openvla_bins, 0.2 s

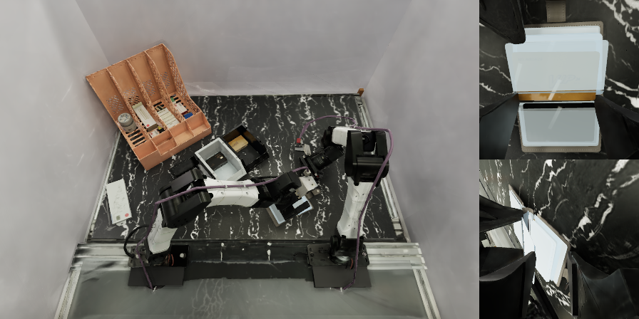R 239 98 1026, -73 56 40, 52 8 85, 37. L 183 159 981, 61 15 78, 41 78 -47, 84. Camera 962, -2 -51 -86

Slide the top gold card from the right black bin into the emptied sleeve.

128 128 129 128 128 128 106 128 127 128 128 128 128 221
